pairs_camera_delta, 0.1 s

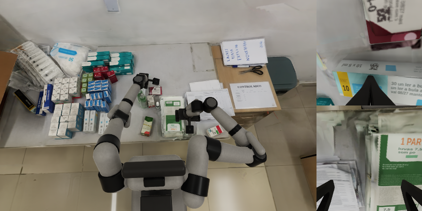R 164 82 1072, 0 40 92, -100 1 0, 89. L -99 -147 1293, 3 23 97, -12 97 -22, 0. Camera 1161, -1 -40 -91

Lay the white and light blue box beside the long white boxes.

L: position x=-18 y=+2 z=+5 rotation rx=-0.2 ry=-0.4 rz=+0.0 grip=+1
